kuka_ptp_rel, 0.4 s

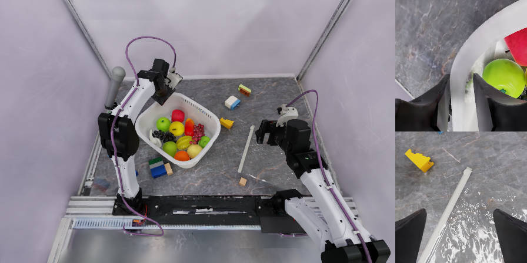R joints 9 46 36 -20 0 9, 276 -252 170, 86 14 -50, 9 -99 -12, 84. L joints -15 118 110 -56 -8 28, 469 225 140, 45 3 -89, -57 -76 -31, 26. Camera -112 15 853, 50 3 -87, 1 -100 -3

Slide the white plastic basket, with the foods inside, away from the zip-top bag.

L: PTP_REL {A1 0.04, A2 -0.12, A3 -0.27, A4 0.28, A5 -0.05, A6 -0.12}
L: GRIP(0.0)
